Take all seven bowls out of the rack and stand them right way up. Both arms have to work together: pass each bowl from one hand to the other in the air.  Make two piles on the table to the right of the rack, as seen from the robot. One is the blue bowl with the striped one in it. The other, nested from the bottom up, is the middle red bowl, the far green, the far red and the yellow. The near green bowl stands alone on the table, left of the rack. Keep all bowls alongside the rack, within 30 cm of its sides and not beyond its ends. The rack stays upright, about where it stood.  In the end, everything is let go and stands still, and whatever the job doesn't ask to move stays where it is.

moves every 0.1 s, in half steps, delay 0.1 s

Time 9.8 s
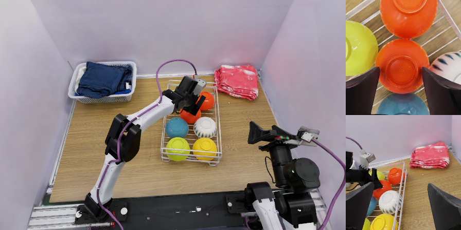C557 R581637334502488599596530502086 L528694393544571555578501437068

R494502506498496504500 L498500498500500502460
R483506511494492510500 L496500500500500502460
R475510519491488516500 L498504500498502502460
R463514528487482523500 L502494502498502502460
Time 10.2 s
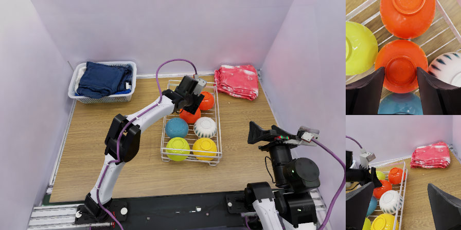C557 R580637335500489599595531503086 L528693393544570556578501437052

R458514532485480527500 L506484502498502502460
R454510534487478531500 L506462504
R448504532488476533500 L510448506
R446498532490474536500 L510436506500500498490
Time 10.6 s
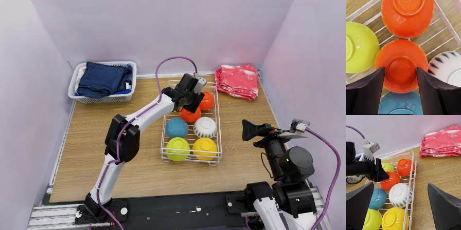C557 R574642340492500600590543507086 L528687393544571555578501437052

R446496532492474536500 L508430506500500496490
R444496531492472536500 L502430500497498488490
R446496532492474536500 L500432496493496480490
R446498532492474536464 L492442492488492467490
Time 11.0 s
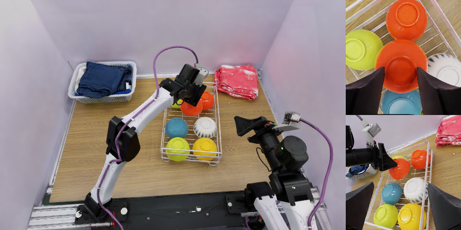C557 R568644345482505598583555513086 L529677393545569556578499438052

R446500532490474536464 L487436487484488457490
R446500532490474536475 L481420485487486445490
R447498530490474536500 L483398487491484438490
R447498530492474536500 L493388488495484430490
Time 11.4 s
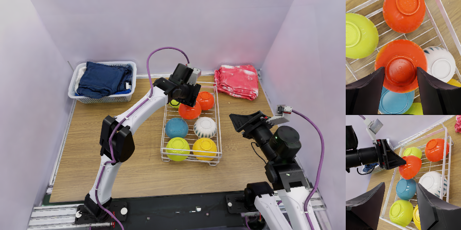C557 R561646350470510595572568516050 L524677389548571551582483446052

R447496530492474536500 L498388490497484428490
R447494528492474536500 L499398488495486428490
R447492528494474536500 L499406488495486430490
R447490526494474536500 L497408488495486430490
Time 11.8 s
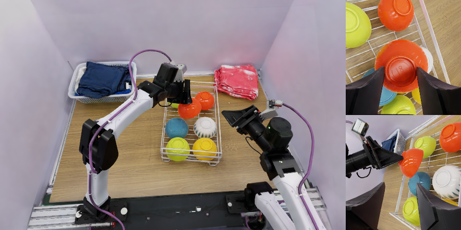C557 R554650356457513590557581516050 L518667384561560552579455459052

R447490524494474536500 L495406486495486430490
R445488523494474536500 L493400486497486430490
R443486521494474536500 L489398485497486428490
R443486519494472536500 L487398483497486428490
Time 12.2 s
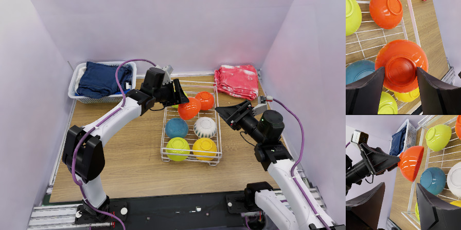C557 R547653361447513584543589513050 L514662380568548555569433473052

R445484517496472536500 L485400481497488430490
R445484517496472536500 L483402481499488430490
R443480515496472536500 L481402479499488430490
R443480513496472536500 L477404477499488432490
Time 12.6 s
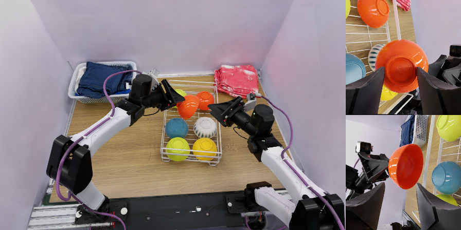C557 R541656365438512577529595509050 L510658376573535559553417485052

R443478513496474536500 L475404477499486432490
R445474513498474536500 L473406477499486432490
R447470512498476534500 L473412477501488436490
R460464506503480528500 L479420485504490448490
